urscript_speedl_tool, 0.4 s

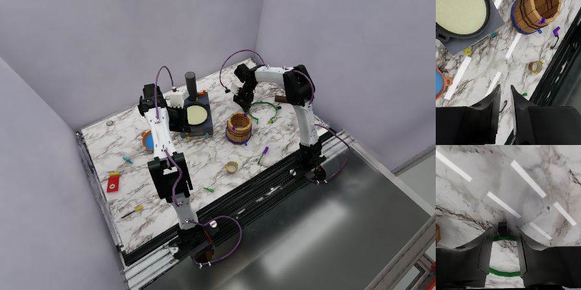R 150 920 832, -26 96 6, 22 0 98, 40. L -124 729 539, 52 73 45, 85 -36 -39, 17. Camera 940, 0 85 53, 100 0 0

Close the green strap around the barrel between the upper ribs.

speedl(in_tool([-0.001, -0.002, 0.002, 0.00, 0.00, 0.01]), a=5) # right
rq_move(133) # right
speedl(in_tool([0.000, 0.000, 0.000, 0.00, 0.00, 0.00]), a=5) # left
rq_move(202) # left
